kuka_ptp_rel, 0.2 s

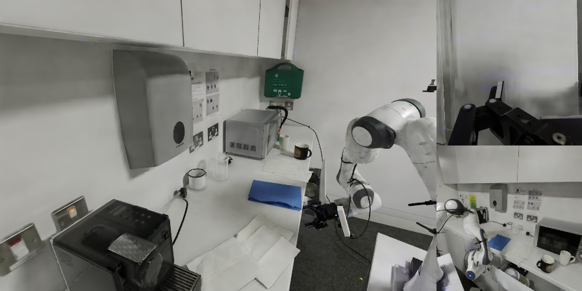R joints -4 37 -33 -143 110 94 -69, 460 -117 -99, 75 56 -35, 36 10 93, 88. Camera 223 785 601, 61 -71 -36, -76 -65 -1

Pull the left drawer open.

PTP_REL {A1 0.31, A2 -0.23, A3 0.03, A4 0.04, A5 -0.11, A6 0.58, A7 0.51}
